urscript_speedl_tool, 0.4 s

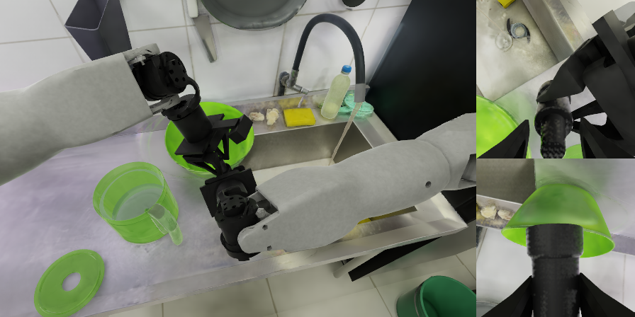R -21 447 291, -14 62 78, -93 18 -31, 37. L -32 402 298, 42 90 -14, -32 0 -95, 43. Base. Head -12 52. Camera 652, 1 79 61, 100 -1 0

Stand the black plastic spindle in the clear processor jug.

speedl(in_tool([0.000, 0.000, 0.000, 0.00, 0.00, 0.00]), a=5) # right
rq_move(161) # right
speedl(in_tool([-0.001, -0.001, 0.006, 0.00, 0.00, 0.00]), a=5) # left
rq_move(131) # left
set_base([0.000, 0.000, 0.000])
set_head([0.00, 0.00])
